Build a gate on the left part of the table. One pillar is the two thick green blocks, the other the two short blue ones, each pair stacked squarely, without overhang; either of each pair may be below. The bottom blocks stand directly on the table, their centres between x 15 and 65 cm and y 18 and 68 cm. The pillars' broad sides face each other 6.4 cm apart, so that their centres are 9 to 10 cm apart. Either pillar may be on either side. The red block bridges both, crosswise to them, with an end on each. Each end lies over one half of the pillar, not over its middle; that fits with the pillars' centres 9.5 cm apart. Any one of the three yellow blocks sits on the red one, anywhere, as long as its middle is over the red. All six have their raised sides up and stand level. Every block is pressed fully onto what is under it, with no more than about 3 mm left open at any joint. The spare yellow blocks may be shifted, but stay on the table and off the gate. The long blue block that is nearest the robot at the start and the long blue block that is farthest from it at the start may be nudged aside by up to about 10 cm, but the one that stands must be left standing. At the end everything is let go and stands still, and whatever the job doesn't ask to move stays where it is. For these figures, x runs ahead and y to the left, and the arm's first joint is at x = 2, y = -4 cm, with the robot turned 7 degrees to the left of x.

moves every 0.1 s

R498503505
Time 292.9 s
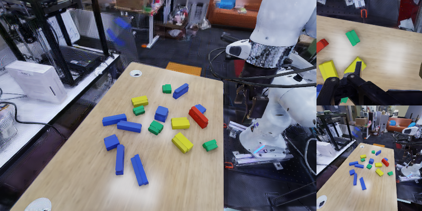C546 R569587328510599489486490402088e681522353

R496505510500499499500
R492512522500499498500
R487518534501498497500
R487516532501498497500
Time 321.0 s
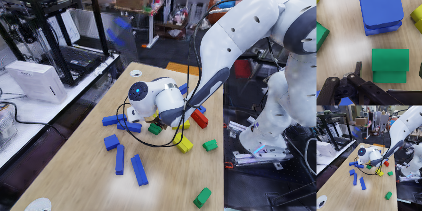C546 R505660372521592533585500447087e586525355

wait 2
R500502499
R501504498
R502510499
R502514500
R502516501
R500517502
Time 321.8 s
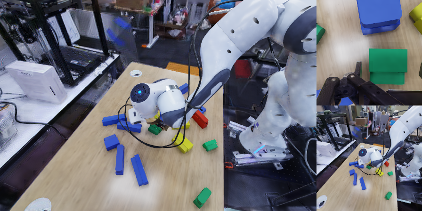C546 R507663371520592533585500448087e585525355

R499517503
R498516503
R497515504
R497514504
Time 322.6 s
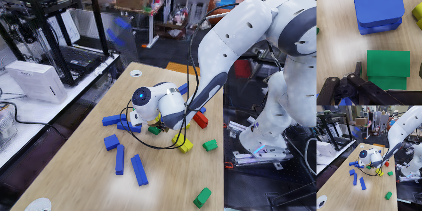C546 R508667372520592532585499448087e584527355

R497508503501500500479
R497507503501500500479
R497507503501500500479
R497507503501501499495
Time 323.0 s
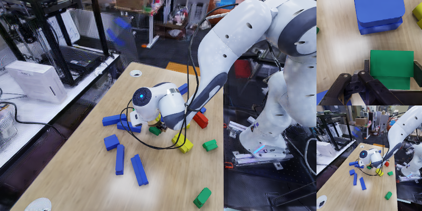C546 R508667372520592533586500448066e583527355

R497506503
R496505503
R495502502
R495500501
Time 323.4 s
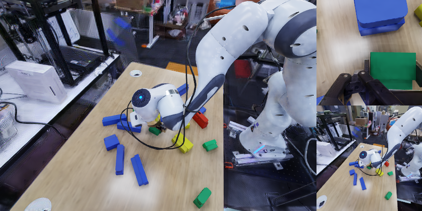C546 R507669373521592533585499448066e582528356

R497499500
hold
hold
R502499499500500500460
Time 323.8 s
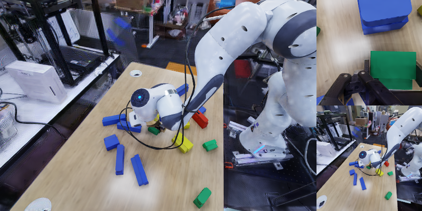C546 R506669373521592533585500448066e582529356

R502499499500500500460
R502499499500500500460
R502499499500500500460
R502499500500500500460
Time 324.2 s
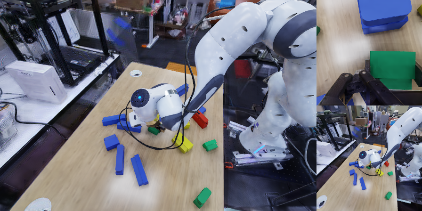C546 R506669372521592533585500448064e582529355

R502499500500500500460
R502499500
R502499500
R502499500
R502499500
R502499500
R502499500
R502499500
R502499500
R502499500
R502499500
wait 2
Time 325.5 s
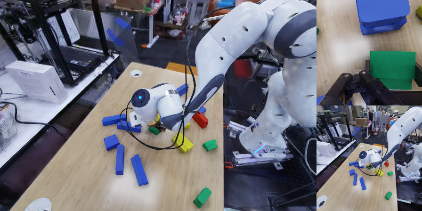C546 R507669373521592533585500448064e582528355

hold
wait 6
R499495499
R499489499
R501481496498499500490
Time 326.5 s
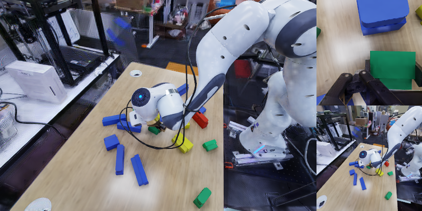C546 R506667373520592533585500448064e583527355

R504475493497497499490
R511472484492494498490
R517472474487491497490
R522475465482488496490
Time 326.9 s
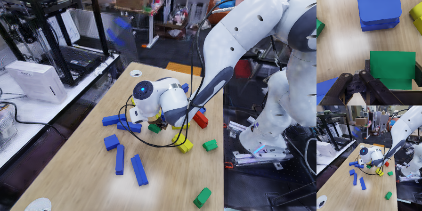C546 R507660368518594528588498453064e589523355

R526477462479486496490
R526481461477485497490
R526484461476485497490
R524487461476485498490
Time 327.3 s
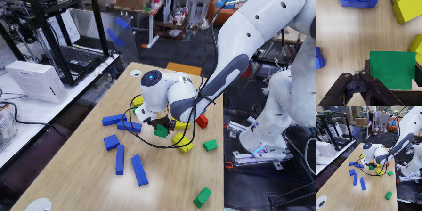C546 R515655357519598510593485468064e597518356

R522489460477485499490
R520491460477485499490
R520491459477484499490
R519492459476484499490
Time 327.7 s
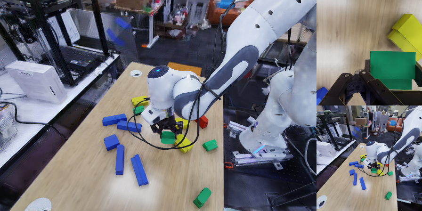C546 R521653347521598494596479484064e602515356

R520491459476485499490
R521490459476485498490
R521489459476485498490
R520489458476485498490
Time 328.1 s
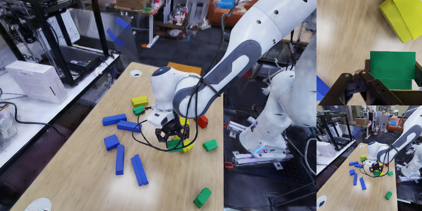C546 R528651334526593474597475507064e604515356

R519489458476485498490
R519488457475485498490
R518488457475485498490
R518489456475486498490
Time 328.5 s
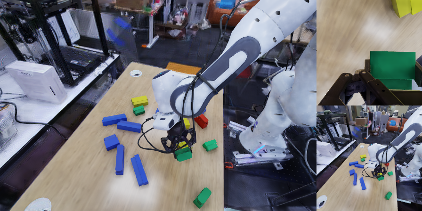C546 R535649322534585460593476527064e604515356

R516491456474487497490
R516493455473487497490
R514495454473487497490
R512496454472487496490
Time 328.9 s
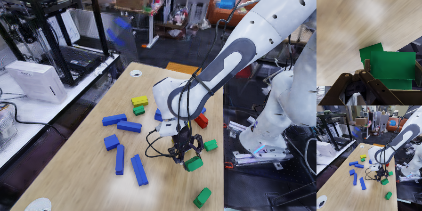C546 R544647311543573448587480545064e602516356

R510495452472488496490
R508495451471488495490
R506495452471489495490
R499495463477493496490
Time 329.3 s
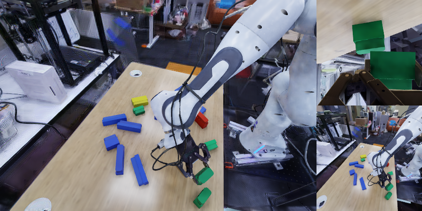C546 R551647300555559440579487560064e595519357

R497496466479495497490
R496496469480496497490
R495495472482496498490
R495496473483497498490
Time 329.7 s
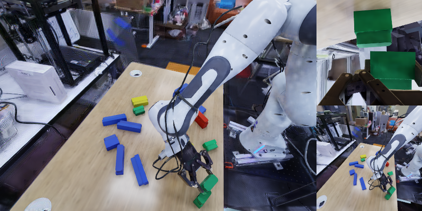C546 R554648294560550438575491565064e589523357

R493497475484498498490
R492497478486499498490
R490499482488500498490
R488500484489501499490e480518515
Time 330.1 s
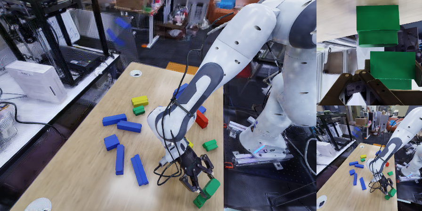C546 R556650290563544437572495569064e585526358

R488500486490502499490e482516516
R487501488491502500490
R486503491492502501490
R486503492494501501490
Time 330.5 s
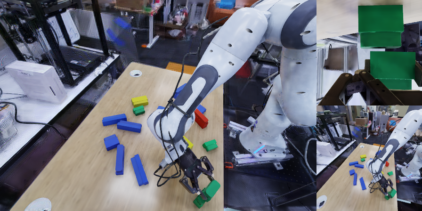C546 R556650289564541435573496568064e582528360

R486503491494501501490
R487502491495501502490
R487501492495501502490
R487500492495501502490e490510514
